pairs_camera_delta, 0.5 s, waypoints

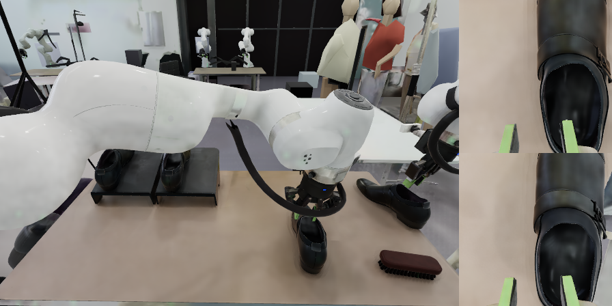R 569 90 776, -16 76 63, 92 -11 37, 33. L 198 160 653, -4 74 67, 99 9 -4, 33. Camera 601, 0 -88 -47

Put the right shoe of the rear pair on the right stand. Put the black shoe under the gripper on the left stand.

R: position x=-9 y=+63 z=+42 rotation rx=+0.5 ry=+1.2 rz=+0.0 grip=-1 | L: position x=-2 y=+59 z=+45 rotation rx=+0.1 ry=+0.0 rz=-0.1
